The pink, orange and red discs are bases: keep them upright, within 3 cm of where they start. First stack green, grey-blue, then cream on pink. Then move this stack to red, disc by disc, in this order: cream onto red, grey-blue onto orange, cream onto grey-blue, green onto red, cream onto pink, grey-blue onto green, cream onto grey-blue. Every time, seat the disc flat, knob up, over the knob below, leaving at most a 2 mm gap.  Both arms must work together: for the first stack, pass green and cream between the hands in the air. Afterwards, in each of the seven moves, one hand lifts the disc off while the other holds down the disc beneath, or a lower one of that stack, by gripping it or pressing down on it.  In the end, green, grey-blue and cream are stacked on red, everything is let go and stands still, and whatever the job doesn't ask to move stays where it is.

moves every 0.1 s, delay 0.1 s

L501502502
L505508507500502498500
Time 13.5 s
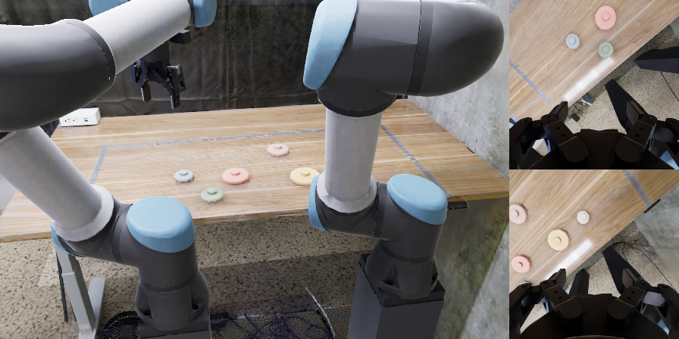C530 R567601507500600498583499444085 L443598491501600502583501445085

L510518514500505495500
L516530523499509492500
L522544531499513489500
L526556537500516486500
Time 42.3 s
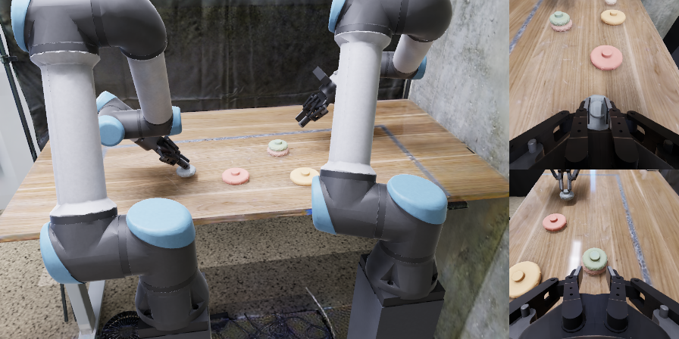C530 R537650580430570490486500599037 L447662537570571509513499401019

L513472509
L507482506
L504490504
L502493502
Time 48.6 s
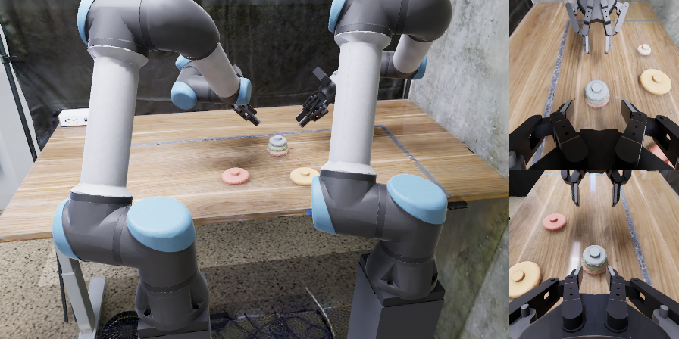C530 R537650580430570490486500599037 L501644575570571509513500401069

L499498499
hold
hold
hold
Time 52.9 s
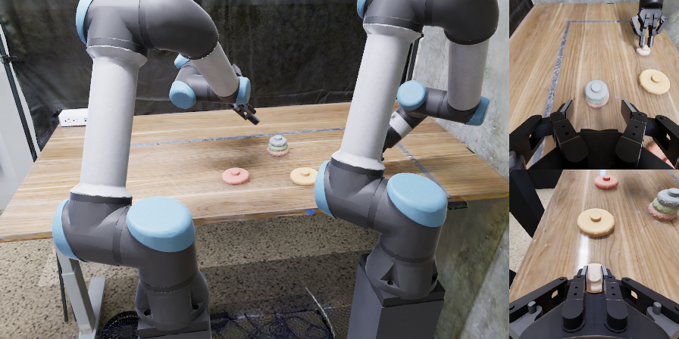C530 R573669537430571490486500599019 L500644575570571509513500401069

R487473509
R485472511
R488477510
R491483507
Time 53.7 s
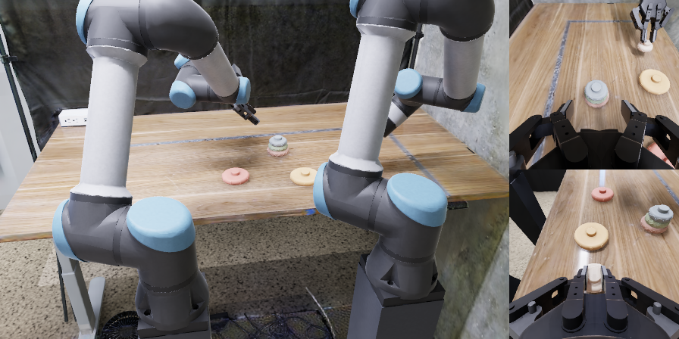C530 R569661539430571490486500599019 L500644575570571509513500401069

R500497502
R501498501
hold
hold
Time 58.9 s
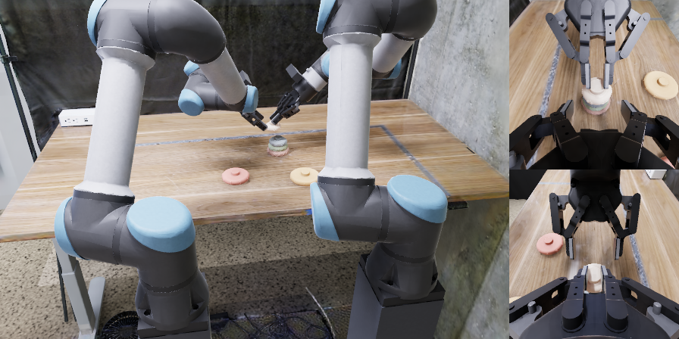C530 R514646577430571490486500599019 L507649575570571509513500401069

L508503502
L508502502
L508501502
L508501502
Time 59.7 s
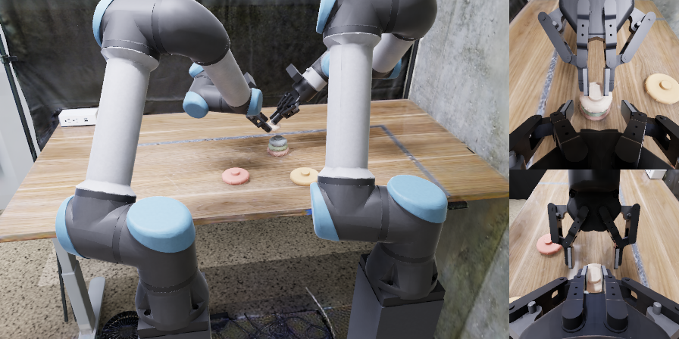C530 R514646577430571490486500599019 L511651576570571509513500401069

L506500503
L505499502
L505499502
L505499502
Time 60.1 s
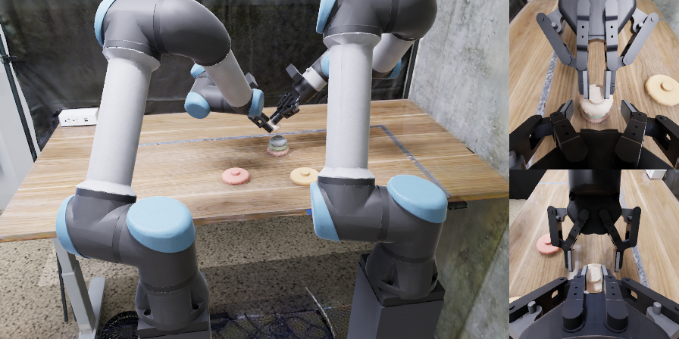C530 R514646577430571490486500599019 L512651576570571509513500401069

L505499502
L505499502
L505499502
L505499502
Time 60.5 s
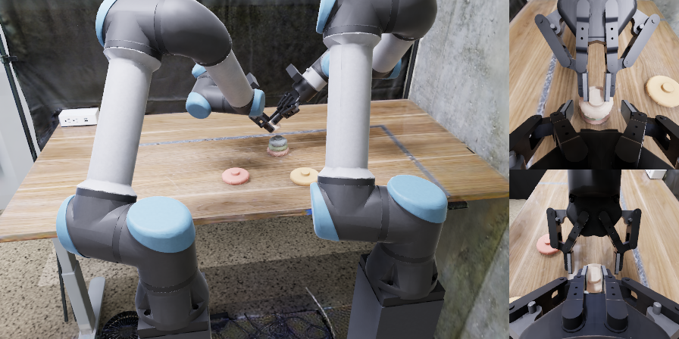C530 R514646577430571490486500599019 L513651576570571509513500401069

L505500502
L505500502
L505500502
L504499502500500500486
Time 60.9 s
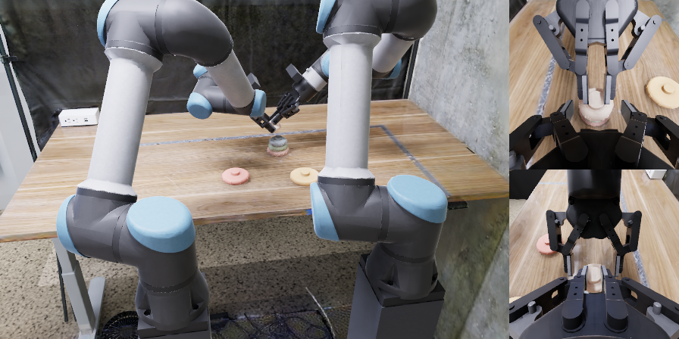C530 R514646577430571490486500599019 L514652576570571509513500401069

L503499502500500500486
L502499502500500500479
L501499502500500500480
L501499501500500500460
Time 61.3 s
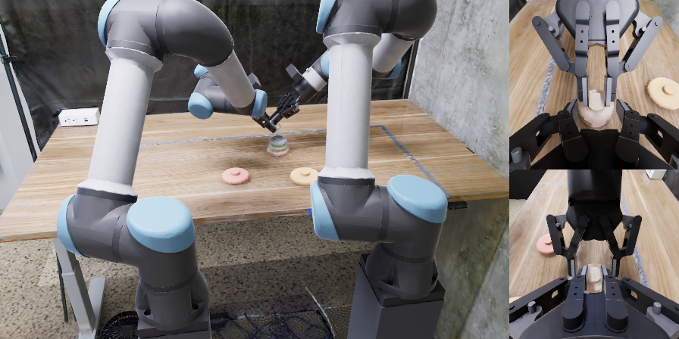C530 R514646577430571490486500599019 L514652576570571509513500401056

L501499501500500500460
L501499500500500500460
L501499500500500499460
L501499500500500499460
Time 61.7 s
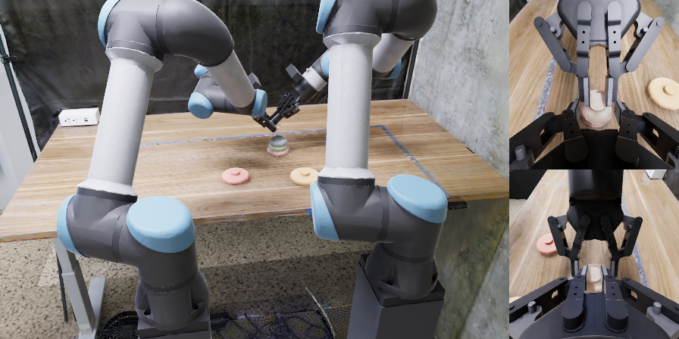C530 R514646577430571490486500599019 L514651577570571509513500401048

L501499500500500499460
R500499500500500500514 L501499500500500500460
R500499500500500500510
R507492501500500500510
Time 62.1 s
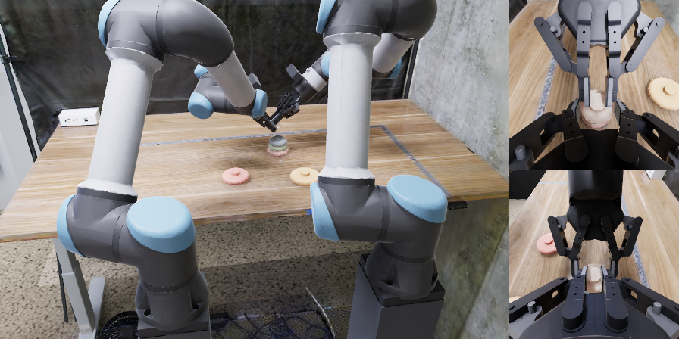C530 R515646577430571490486500599019 L514651577570571509513500401048

R515484503500500500510
R530475505
R543467507
R554462508500500500540
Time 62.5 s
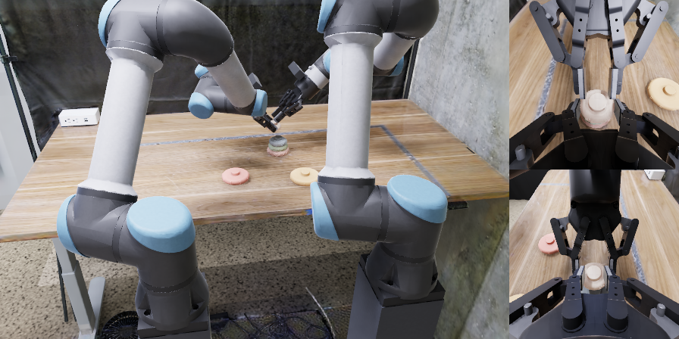C530 R517644577430571490486500599029 L515652577570571509513499401048

R560459509500500500540
R548467507500500500540
R534476505500500500540
R521485502500500500540
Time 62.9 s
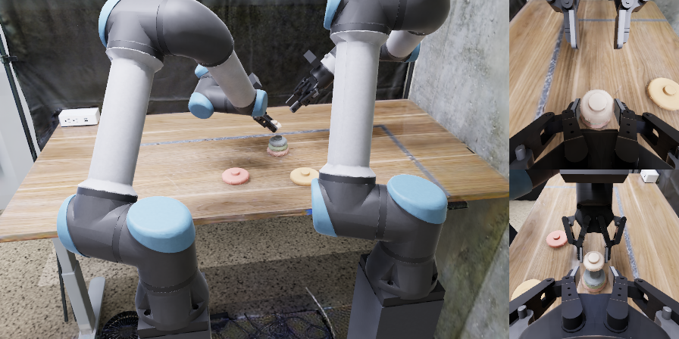C530 R530635579430570490486500599051 L515652577570571509513499401048

R512492501501500500527
R507495500501500499516
R504497500501500499515
R503498500
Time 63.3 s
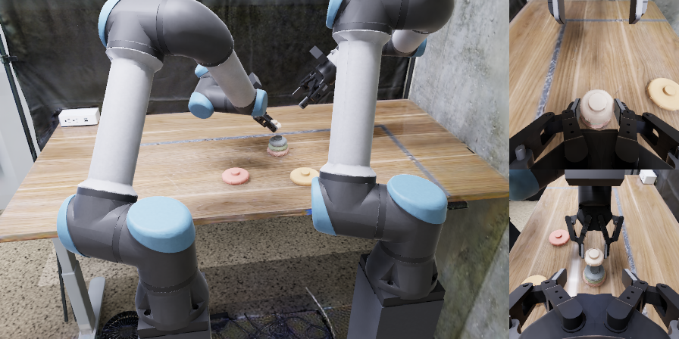C530 R533633579430570490486500599084 L515651577570571509513500401048

hold
hold
hold
hold
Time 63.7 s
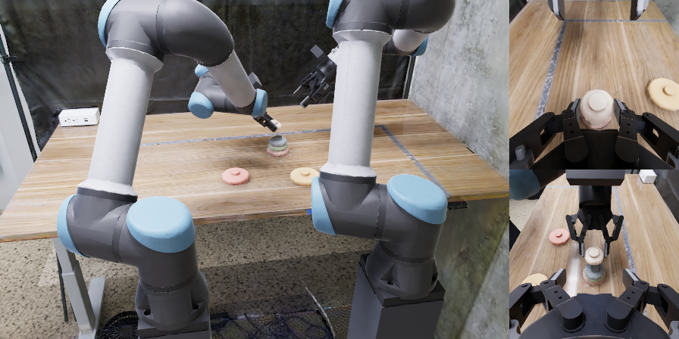C530 R534632579430571491486500599085 L515651577570571509513500401048

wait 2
L504504501
L508507501
L511511502
L512514502
L511516502
L510518501
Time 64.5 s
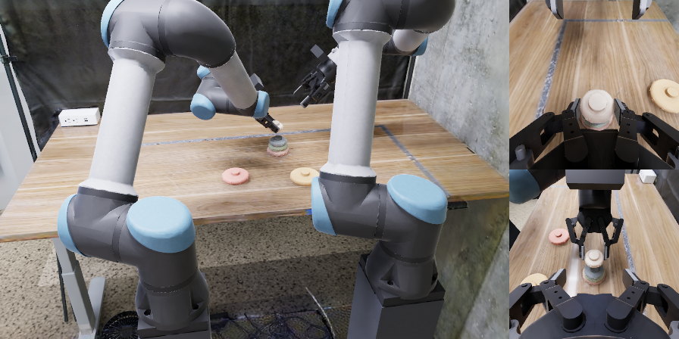C530 R534632579430571491486500599085 L516653577570571509513500401048

L507518501
L506518500
L504517500
L503516500
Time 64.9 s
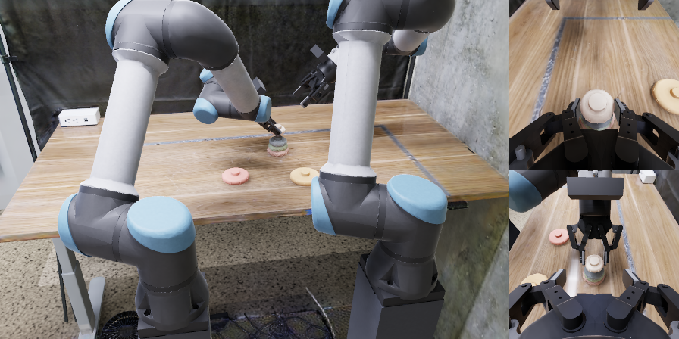C530 R534632579430571491486500599085 L518656577570571509513500401048

L502515499
L502515499
L501514499
L501514499
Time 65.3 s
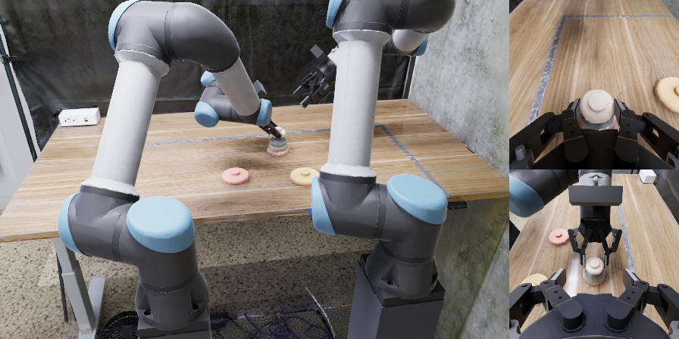C530 R534632579430571491486500599085 L519658578570571510513500401048

L501512499
L501510498
L501508498500500500515
L501506498500500500515
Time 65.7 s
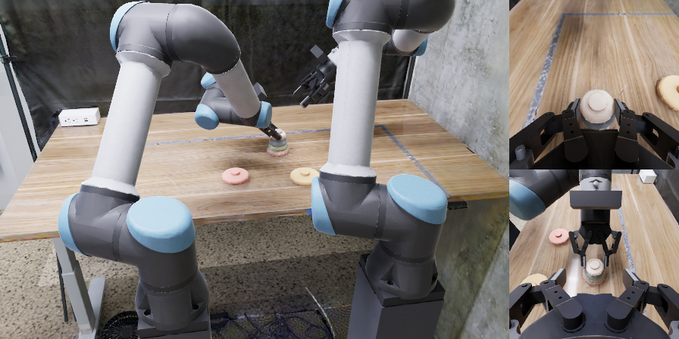C530 R534632579430571491486500599085 L519660578570571510513500401048

L500500498500500500515
L499494498499500500515
L501487498499500500511
L502479498
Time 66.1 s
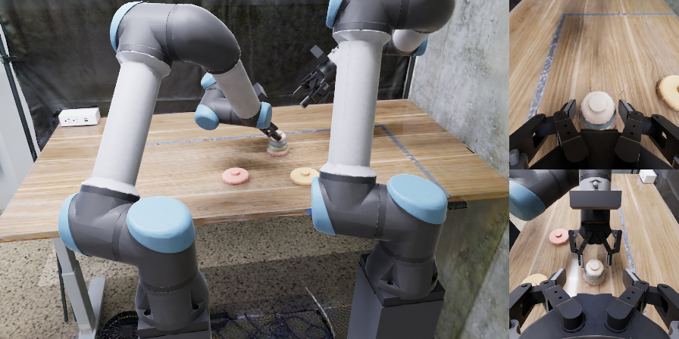C530 R534632579430571490486500599085 L519660578570571510514500401062

L502481499
L502485499
L502490500
L502494500
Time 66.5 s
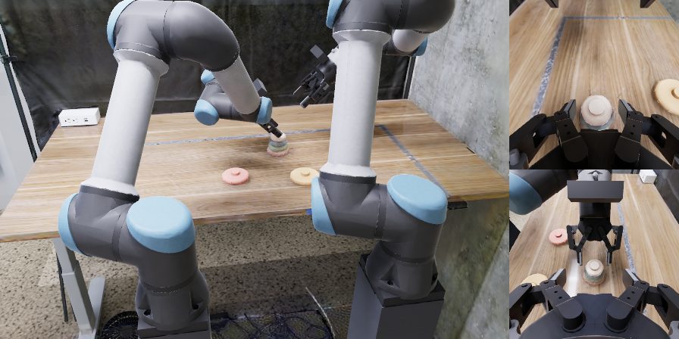C530 R534632579430571490486500599085 L519656577570571509514500401062

L502496500
L501497500
L501498500
hold
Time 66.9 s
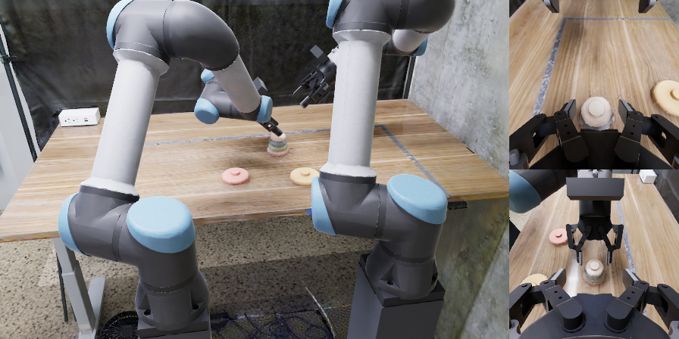C530 R534632579430571490486500599085 L519655577570571509514500401062

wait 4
R498509501
R493532503
R486563504
R478593502
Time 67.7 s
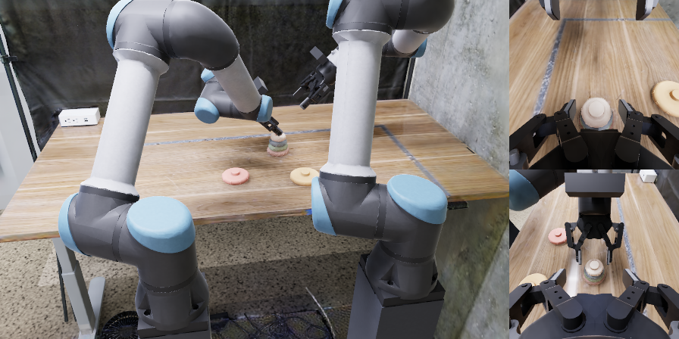C530 R533635580430571491486500599085 L519655577570571509514500401062

R472611498
R470612492
R474594490
R482565491
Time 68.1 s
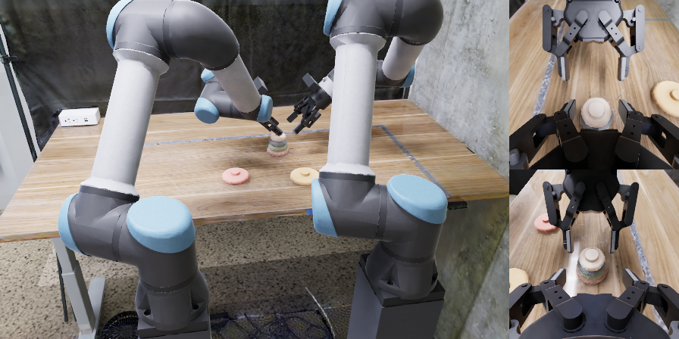C530 R528659580430571491486500599085 L519655577570571509514500401062

R488539493
R494521496
R496510498
R498505499
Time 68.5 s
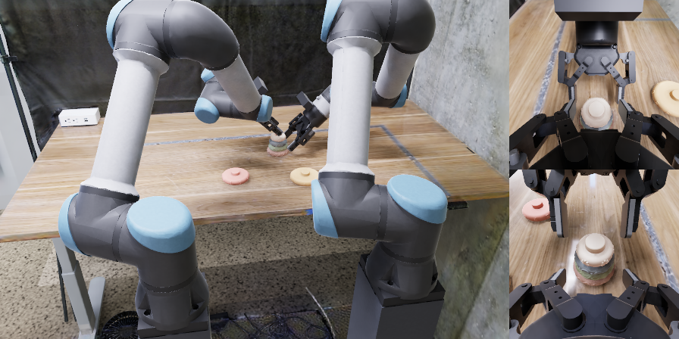C530 R524671578430571491486500599085 L519655577570571509514500401062

R499502499
hold
hold
hold
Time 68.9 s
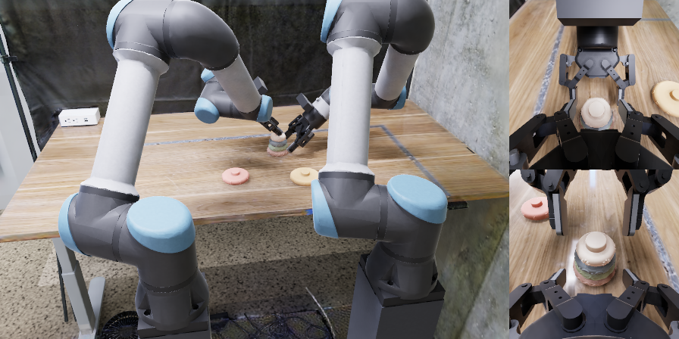C530 R524672578430571491486500599085 L519655577570571509514500401062

hold
R497501500 L500500500500500500474
R494503500 L500500500500500500474
R494504499 L500500500500500500474
R492505499
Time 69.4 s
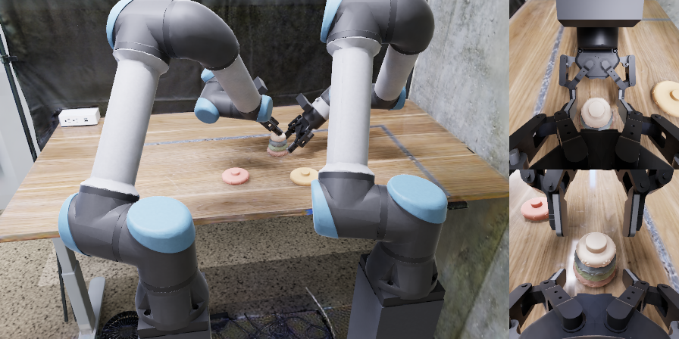C530 R523672578430571491486500599085 L519655577570571509514500401055

R492505499 L500500500500500500489
R492504499
R492504499
R493503499
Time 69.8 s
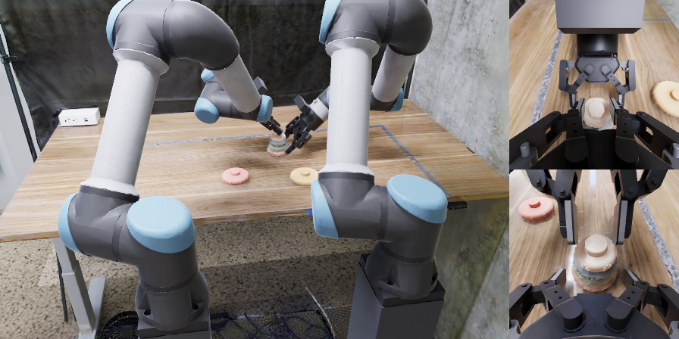C530 R522673578430571491486500599085 L519655577570571509514500401036

R493503499
R495502499
R495502499
R495502499
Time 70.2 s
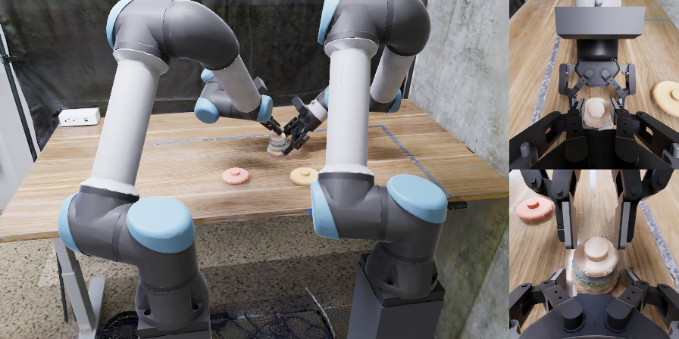C530 R520674577430571491486500599085 L519655577570571509514500401036

R495502499
R496502500
R496502500
R496502500
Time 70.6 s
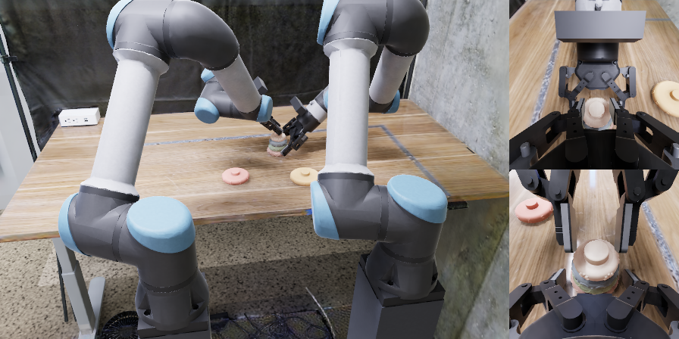C530 R519674577430571491486500599085 L519655577570571509514500401036

R496502500
R496502500
R497501500
R497501499
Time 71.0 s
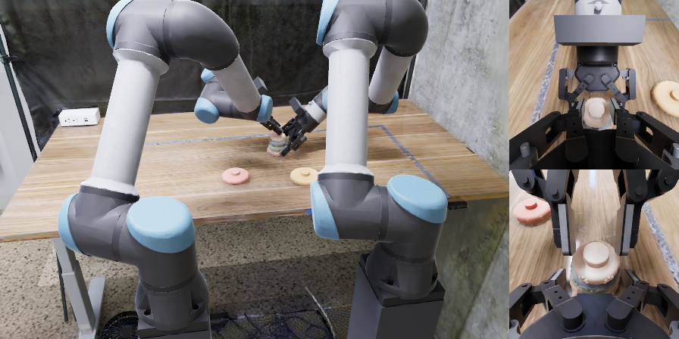C530 R518675577430571491486500599085 L519655577570571509514500401036

R497501499
R497501499
R497501500
R498501500500500500488 L500501500
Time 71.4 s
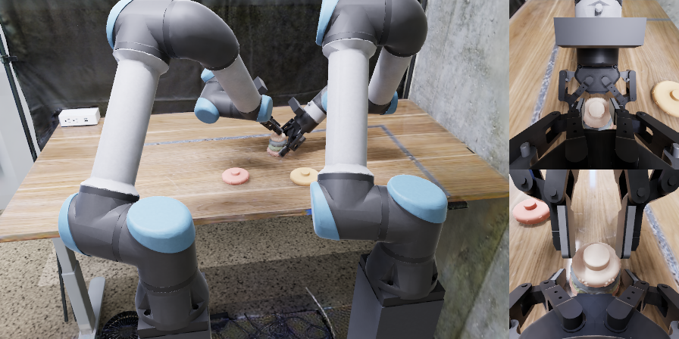C530 R517675577430571491486500599085 L519655577570571509514500401036

R499501500500500500488 L500502501
R499501500500500500488 L500502501
L500502501
hold
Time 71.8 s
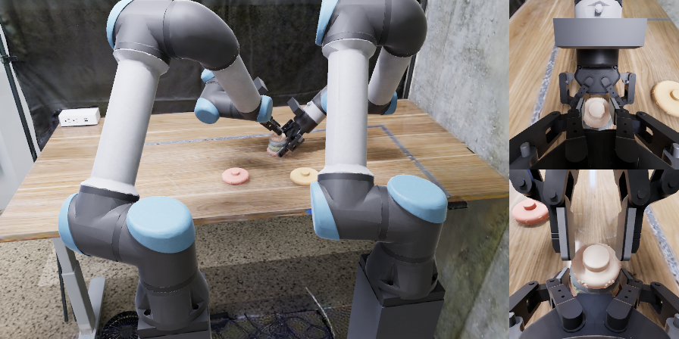C530 R517675577430571491486500599073 L519655577570571509514500401036

R503497498
R503497498
R503498498
R503498498
R503498499
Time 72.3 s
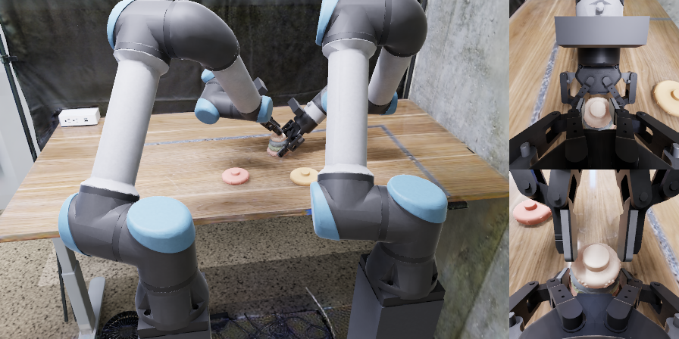C530 R517675577430571490486500599073 L519656578570571509514500401036

R502498499
R502498500
R502498500 L500502498
R502498500 L500504497
R502498500 L500504497500500500463
R502498500 L500504497500500500463
R502498500 L500504497500500500463
